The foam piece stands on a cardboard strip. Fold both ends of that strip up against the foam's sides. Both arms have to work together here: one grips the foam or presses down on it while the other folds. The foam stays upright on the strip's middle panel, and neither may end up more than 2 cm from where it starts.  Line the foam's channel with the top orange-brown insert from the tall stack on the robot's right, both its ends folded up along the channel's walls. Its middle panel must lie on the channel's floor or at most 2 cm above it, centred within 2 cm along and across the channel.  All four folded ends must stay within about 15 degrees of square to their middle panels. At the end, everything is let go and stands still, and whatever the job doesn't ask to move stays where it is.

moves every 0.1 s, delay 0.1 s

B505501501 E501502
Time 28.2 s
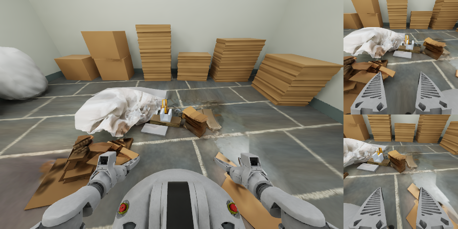C539 R574643329502564577600499499119e553585182 L436640329500561579600501500119e435582180 E500539

B510501500
B515502500
B519502500
B521503500
B522503500
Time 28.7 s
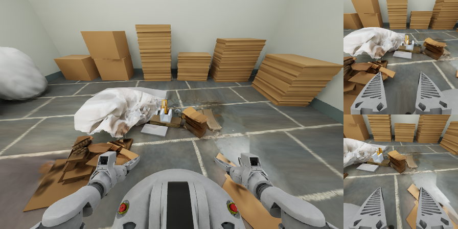C539 R573642332502564577600499499119e553584184 L436639331499561579600501500119e434581181 E500539

B522504500
B522504500
B522504500
B522504500
B522504500
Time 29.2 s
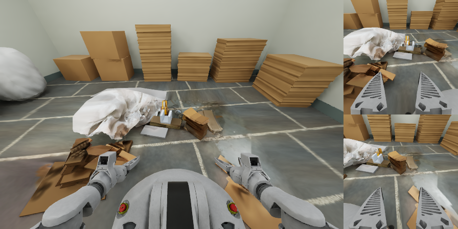C539 R577644329502564577600499498119e556586182 L440641330500561579600501499119e438582180 E500539

B522503500
B522503500
B522503500
B522504500
B522504500
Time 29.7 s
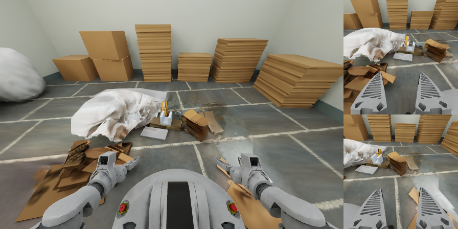C539 R578642325502564577600499498119e557584178 L441639325500561579600501499119e438581176 E500539

B522504500
B522504500
B522504500
B522504500
B522504500
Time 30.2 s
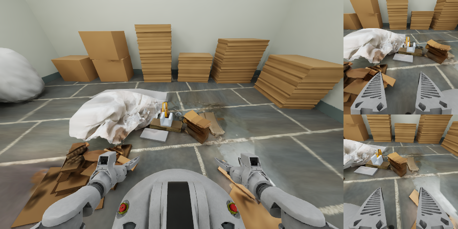C540 R576642325502564577600499498119e555584177 L438639325500561579600501499119e436581176 E500539

B522503500
B522503500
B522503500
B522504500
B522504500
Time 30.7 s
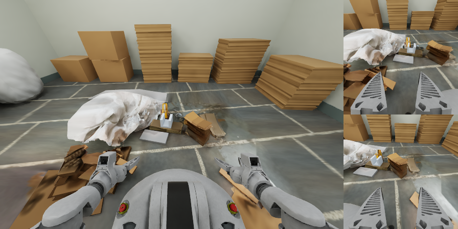C539 R572640327502564577600499498119e551581180 L435637328500561579600501499119e433578178 E500539

B522504500
B522504500
B522504500
B522504500
B522504500
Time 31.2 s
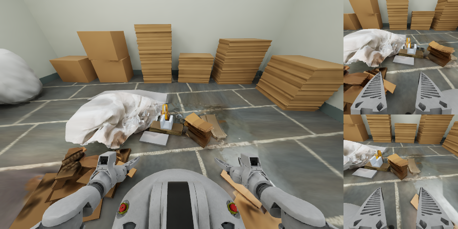C540 R576644323502564577600499499119e556586176 L439641323500561579600501500119e438583173 E500539

B522503500
B522503501
B522503501
B522504500
B522504500
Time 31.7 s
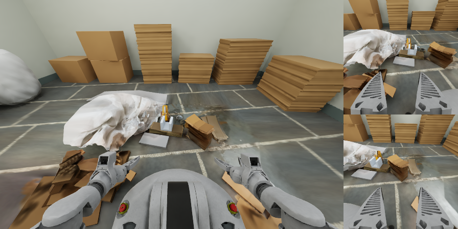C539 R574642326503564577600499497119e551583179 L437639328501561579600501498119e432580179 E500539

B522504500
B522504500
B522504500
B522504500
B522503500
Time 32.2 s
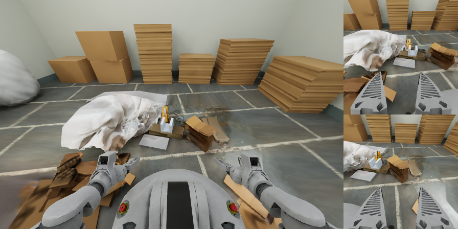C539 R576643328503564577600499498119e555584181 L439640329500561579600501499119e436581180 E500539

B522503500
B522503500
B522504500
B522504500
B522504500
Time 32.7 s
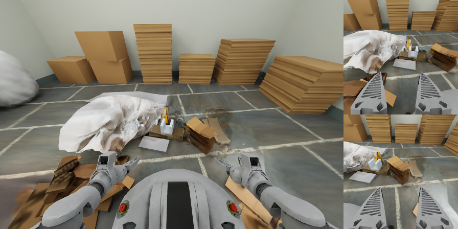C538 R579636330502564577600499499119e559578183 L442634330500561579600501500119e440575180 E500539

B522504500
B522504500
B522504500
B522503500
B522503500
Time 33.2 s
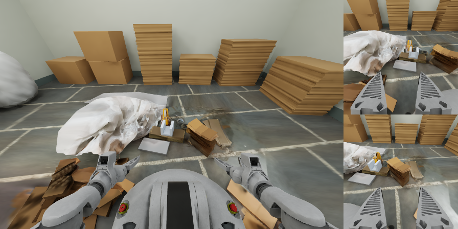C538 R576641328502564577600499498119e555582181 L439638329500561579600501499119e437579179 E500539

B522503500
B522504500
B523504500
B523504500
B523504500
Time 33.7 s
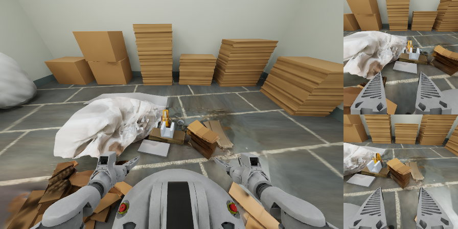C539 R574641330502564577600499498119e554583183 L437638331500561579600501499119e435580181 E500539

B522504500
B522504500
B522504500
B522503500
B522503501
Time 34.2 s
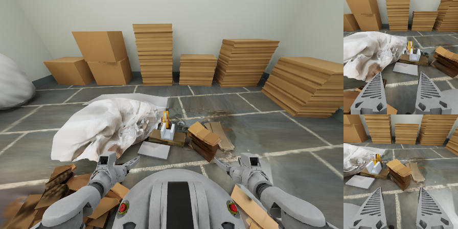C539 R574640329502564577600499499119e554581182 L436637329499561579600501500119e435578179 E500539

B522503500
B522504500
B522504500
B522504500
B522504500
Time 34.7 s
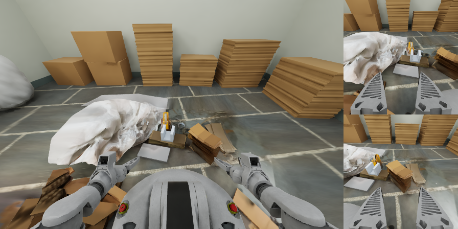C539 R576643328502564577600499499119e556585181 L439641328500561579600501500119e438582178 E500539

B522504500
B522504500
B522503500
B522503500
B522503500
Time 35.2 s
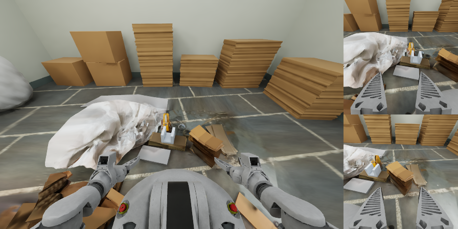C539 R577641326502564577600499499119e557582179 L439638326499561579600501500119e438579176 E500539

B522504500
B522504500
B517503500
B512503500
B508502500
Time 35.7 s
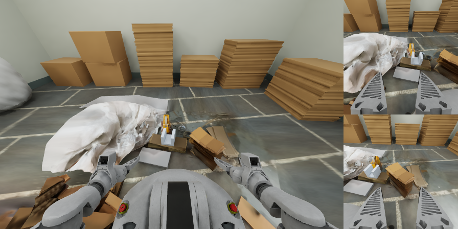C539 R579640328502564577600499498119e558582180 L441638328500561579600501499119e439579178 E500539

hold
hold
hold
hold
hold
R504502504501499501460
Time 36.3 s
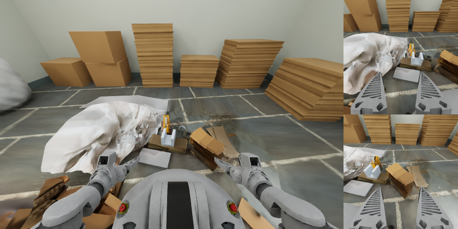C539 R576640327502564577600499499119e557582181 L439637327499561579600501500119e438578177 E500539

R508504507501498502460
R510505510502498503460
R509504511502498503460
R510504511502498503464
R510503512502498503488
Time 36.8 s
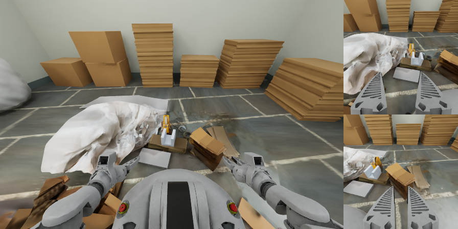C539 R581643331496563578600503502029e559585184 L439637327499561579600501500119e438578177 E500539

R510504512502498502500
R506502509502498501500
R506502509502498502500
R509503510502498503500
R511504511502498503500
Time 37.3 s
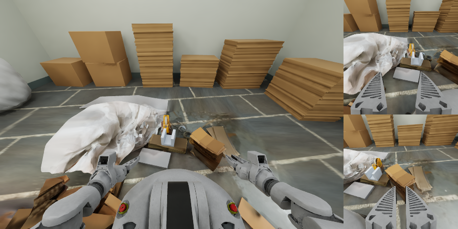C539 R585645335491561579600507505029e563589189 L439637327499561579600501500119e438578177 E500539

R510504511503498502500
R510503511503498502500
R510504511502498503500
R510504511502498503500
R508502509502498502500
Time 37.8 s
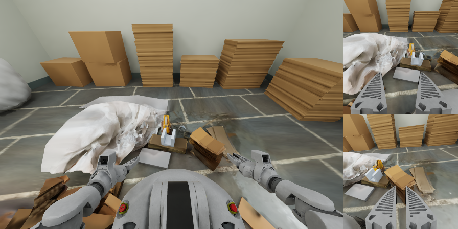C539 R590648339486558580599512509029e567593194 L439637327499561579600501500119e438578177 E500539

R508501509502498502500
R509502510502498502500
R511503511502498502500
R511503511502498502500
R511503511502498502500
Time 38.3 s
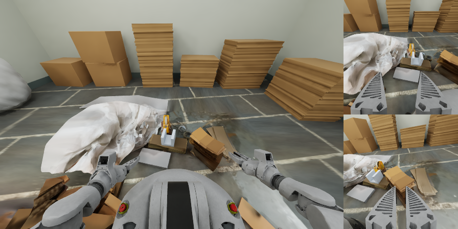C539 R594650343481556581598515512029e572596199 L439637327499561579600501500119e438578177 E500539

R511503512502498503500
R511503512503498503500
R509502509502498502500
R509502508502499502500
R510502510502499503500
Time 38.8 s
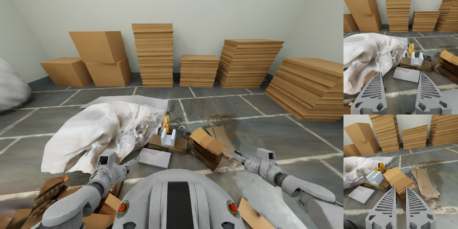C539 R598653347476553581597520516029e577598205 L439637327499561579600501500119e438578177 E500539

R511503511502498503500
R511503512502498503500
R511503512502499503500
R512503512502499503500
R509501509
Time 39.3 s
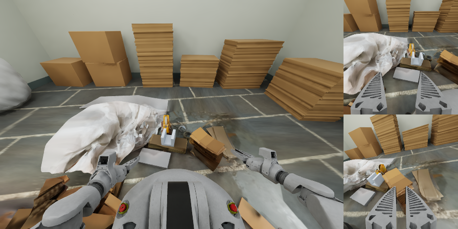C539 R603656352471550582595525519029e581600212 L439637327499561579600501500119e438578177 E500539

R509501509501499503500
R508503510501500505500
R511504511501500506500
R510504512501500506500
R509501509501500504500
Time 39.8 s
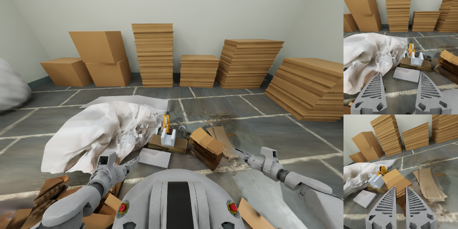C539 R607659356466547581592533519029e584601220 L439637327499561579600501500119e438578177 E500539

R506502509500502506500
R506506510498504510500
R505506508498504509500
R501505507497505511500
R498506506495507515500
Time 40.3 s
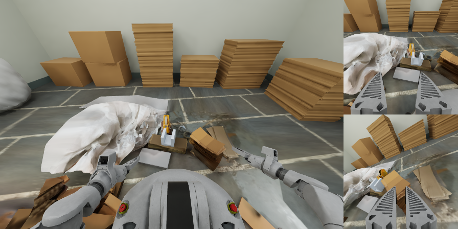C539 R609662359464545582588546513029e585602227 L439637327499561579600501500119e438578177 E500539

R497509506493509517500
R497509506493509516500
R495509506493509516500
R495509506494509517500
R495509506494509517500
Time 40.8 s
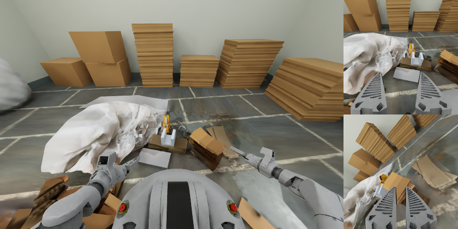C539 R607667362464544582569572491029e583604237 L439637327499561579600501500119e438578177 E500539

R495509506493509517500
R494509507493508517500
R494508507494508516500
R496504505497505510500
R495504504497504508500
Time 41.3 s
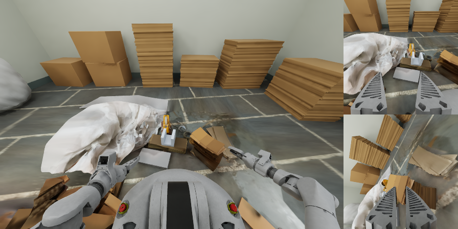C539 R605670364464544582550584477029e580604245 L439637327499561579600501500119e438578177 E500539

R497506504497505509500
R496506505497505510500
R497503504498503506500
R497502504498502505500
R497503503498503505500e503499500
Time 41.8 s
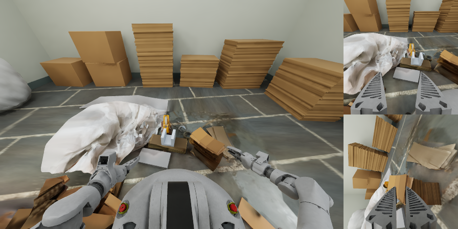C539 R604673365464544582538587470029e579604249 L439637327499561579600501500119e438578177 E500539

R497504503498503505500e503499499
R500507500498502503500
R501506501498502504500
R501502502499502503500
R500501503
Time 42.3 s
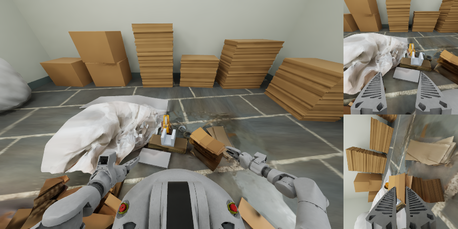C539 R603675366464544582530589466029e580604251 L439637327499561579600501500119e438578177 E500539

R498502503
R498503503e503500496
R498504503e504500495
R503507500499501500500
R502506500
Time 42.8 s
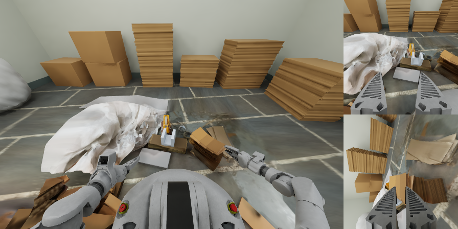C539 R602676368463544582529589466029e581604251 L439637327499561579600501500119e438578177 E500539

R500504502
R499503504500501500500
R500502503
R500502501e503500497
Re504500496
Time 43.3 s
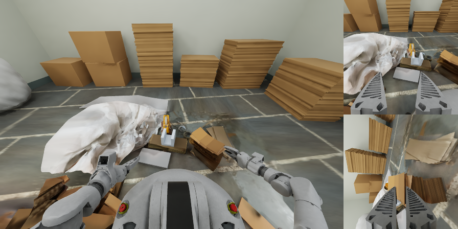C539 R601676369463543582528590466029e581603251 L439637327499561579600501500119e438578177 E500539

R504503498
R503502498
R501501499
hold
hold
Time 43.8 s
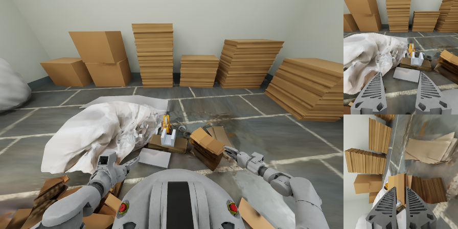C539 R602677368464544582529589465029e581603250 L439637327499561579600501500119e438578177 E500539

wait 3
R499501502
R498502503
R497503503
R497502504
R497501503
